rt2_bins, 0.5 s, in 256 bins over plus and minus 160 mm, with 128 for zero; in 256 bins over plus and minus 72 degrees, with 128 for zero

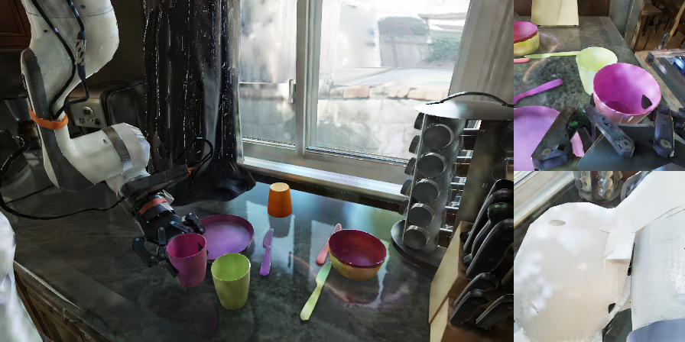R 291 -25 71, -21 -85 -49, -98 21 4, 69. Camera -12 -356 457, 80 45 -41, 47 -88 -4

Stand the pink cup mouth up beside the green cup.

0 128 128 124 128 128 128 170
